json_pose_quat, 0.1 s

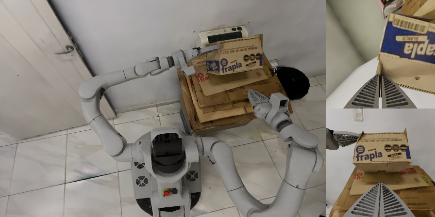R 234 -434 1006, 91 8 -40, 9 -100 1, 0. L 464 -297 1088, 20 -97 11, 50 1 -87, 2. Camera -195 30 1735, 46 -3 -89, -8 -100 -1
{"right": {"position": [0.234, -0.434, 1.006], "rotation": [0.023, -0.836, -0.039, -0.547], "gripper": 0.000}, "left": {"position": [0.464, -0.297, 1.088], "rotation": [0.261, 0.101, 0.660, -0.698], "gripper": 0.002}}

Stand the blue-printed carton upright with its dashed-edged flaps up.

{"right": {"rotation": [0.022, -0.836, -0.039, -0.547]}, "left": {"position": [0.435, -0.298, 1.085], "rotation": [0.300, 0.137, 0.649, -0.685], "gripper": 0.000}}
